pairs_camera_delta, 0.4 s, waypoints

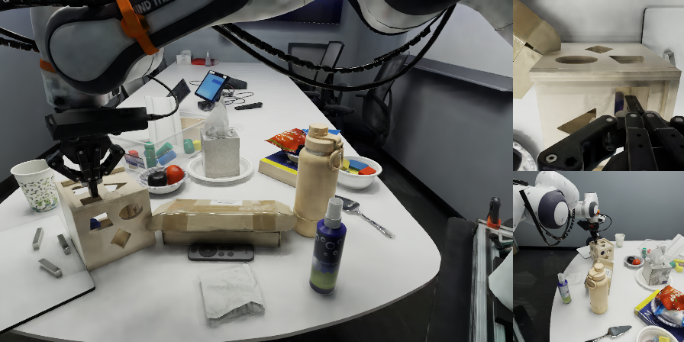R -312 37 579, -11 88 45, -76 22 -62, 0. Camera 450, 3 -90 -44

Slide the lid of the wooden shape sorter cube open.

position x=+12 y=+19 z=+17 rotation rx=+0.3 ry=-0.3 rz=+0.5 grip=-1
